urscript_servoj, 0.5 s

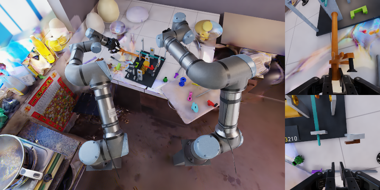R joints -73 -123 -74 -73 90 -40, 715 -231 153, 1 -1 -100, 84 -55 1, 15. L joints -77 -150 -51 -69 50 137, 882 194 45, 15 -63 -76, -78 40 -48, 18. Camera -122 18 1068, 47 0 -89, -4 -100 -2
servoj([-1.2708, -2.1416, -1.2878, -1.2781, 1.5646, -0.7008]) # right
rq_move(210) # right
servoj([-1.3468, -2.6156, -0.8896, -1.2009, 0.8689, 2.3898]) # left
rq_move(202) # left

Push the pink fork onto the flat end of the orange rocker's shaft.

rq_move(209) # right
servoj([-1.4105, -2.6256, -0.8034, -1.3493, 0.9684, 2.3064]) # left
rq_move(255) # left
